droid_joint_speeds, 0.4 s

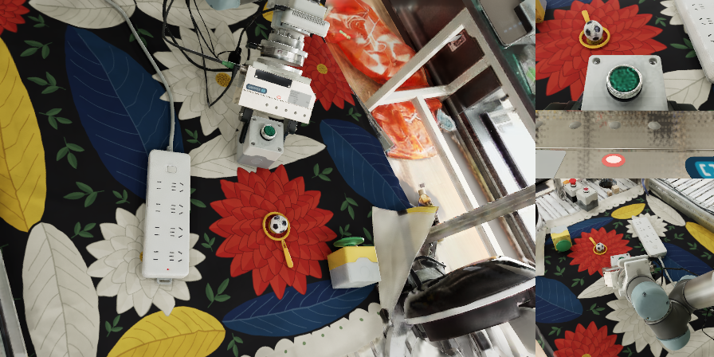R joints 13 -78 139 -196 -120 28, 523 70 48, 69 -34 -64, -44 -90 0, 70. Camera 799 -376 760, -24 50 -83, 39 83 39

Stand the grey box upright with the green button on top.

[0.00, 0.02, 0.01, -0.03, 0.00, 0.00, 0.17]
